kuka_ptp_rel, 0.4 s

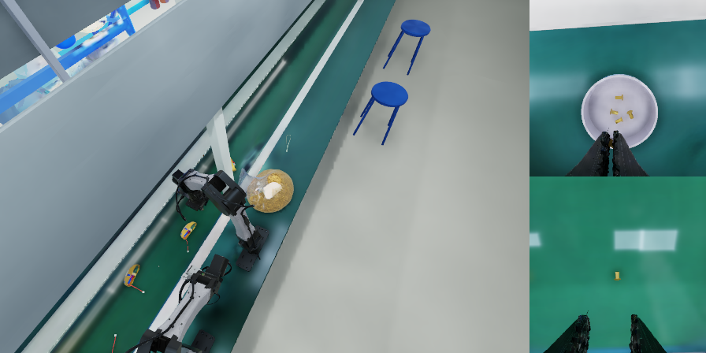R joints -11 103 66 -53 1 -9, 303 -291 44, 0 -2 -100, -4 -100 2, 26. L joints -82 85 48 -50 -18 -77, 86 1 53, 31 0 -95, -8 -100 -3, 5. Camera -203 64 1147, 24 -49 -84, -90 -44 0

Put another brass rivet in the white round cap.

R: PTP_REL {A1 -0.64, A2 0.84, A3 -0.33, A4 1.19, A5 -0.32, A6 -0.84}
R: GRIP(27.7)
L: PTP_REL {A1 -0.77, A2 1.10, A3 -0.05, A4 0.46, A5 0.14, A6 -1.12}
L: GRIP(0.0)
